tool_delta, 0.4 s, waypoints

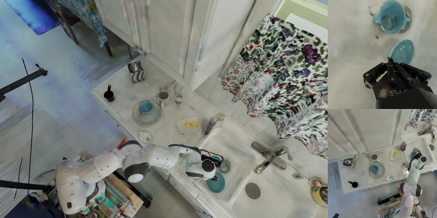R 318 1330 120, 20 97 -10, 88 -22 -42, 2. Camera 1438, 0 89 45, 100 0 0

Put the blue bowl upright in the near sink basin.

R500497509500500500498
